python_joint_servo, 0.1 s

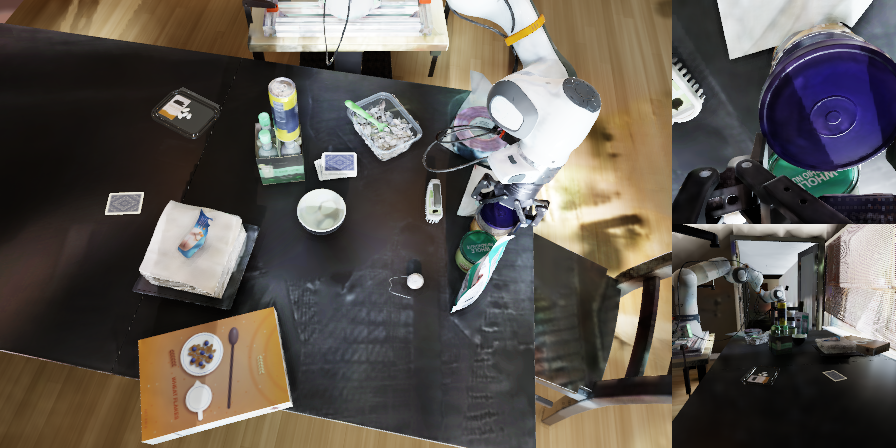R joints 21 66 8 -57 -22 126 68, 737 319 97, 16 -11 -98, 49 87 -2, 84. Camera 1186 -33 950, -46 0 -89, -1 100 0
arm.servo_j([0.367, 1.147, 0.148, -0.990, -0.382, 2.204, 1.179])
arm.gripper.move(0.084)

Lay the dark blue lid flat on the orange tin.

arm.servo_j([0.372, 1.149, 0.141, -1.028, -0.393, 2.258, 1.202])
arm.gripper.move(0.043)
